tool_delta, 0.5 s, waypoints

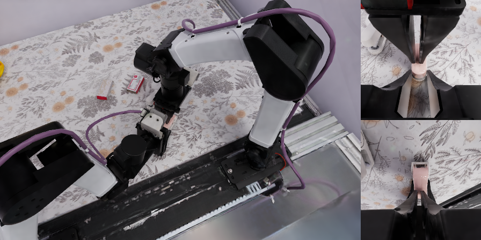R -39 641 353, 0 100 1, 88 1 -48, 8. L -49 672 329, 47 26 84, 87 0 -49, 27. Camera 690, 0 88 47, 100 0 0

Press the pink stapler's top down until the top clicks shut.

R501501493500500500499 L501500494500500500523
